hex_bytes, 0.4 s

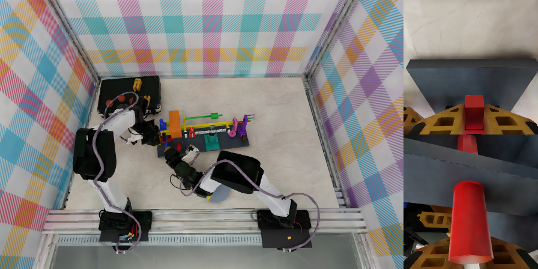R -152 899 442, -53 14 84, 27 96 2, 12. L -200 904 495, 37 93 5, -13 0 99, 14. Camera 960, -1 87 50, 100 1 0

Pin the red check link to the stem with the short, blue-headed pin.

7FC8048027F880B812FFF800800800800800800FFF
